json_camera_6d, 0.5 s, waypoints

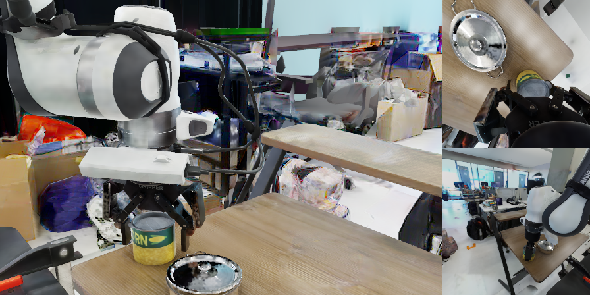R -100 150 728, 0 95 30, -98 -6 18, 84. Camera 378, 0 -95 -30
{"arm": {"position": [-0.100, 0.150, 0.728], "rotation": [-0.192, 0.295, -0.936, -0.981, -0.060, 0.183], "gripper": 0.084}}

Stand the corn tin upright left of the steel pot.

{"arm": {"position": [-0.105, 0.075, 0.699], "rotation": [-0.194, 0.292, -0.937, -0.981, -0.058, 0.185], "gripper": 0.084}}
